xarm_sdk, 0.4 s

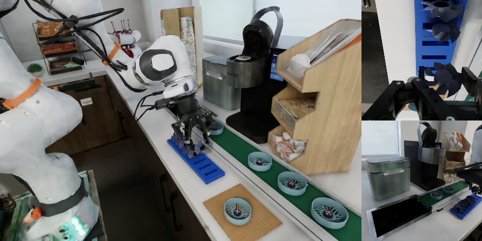R 409 -92 84, -1 -41 -91, 100 -5 1, 50. Camera 95 -566 488, 41 77 -48, 85 -52 -10
arm.set_servo_cartesian([409.4, -91.8, 83.6, 179.2, 24.3, 87.1])
arm.set_gripper_position(507)

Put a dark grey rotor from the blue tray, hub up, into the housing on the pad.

arm.set_servo_cartesian([392.0, -173.1, 81.7, 179.3, -5.1, 88.8])
arm.set_gripper_position(99)
